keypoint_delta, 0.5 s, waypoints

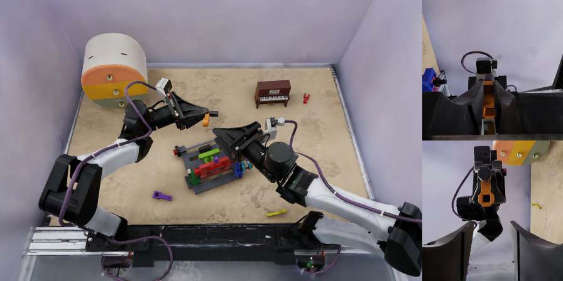R 27 681 397, -64 4 77, 10 100 2, 47. L -19 675 474, 92 -9 39, -9 -100 -3, 13. Camera 966, 0 87 49, 100 0 0

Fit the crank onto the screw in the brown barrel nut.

R498498500503500502500491502 L500500500501513501499488500
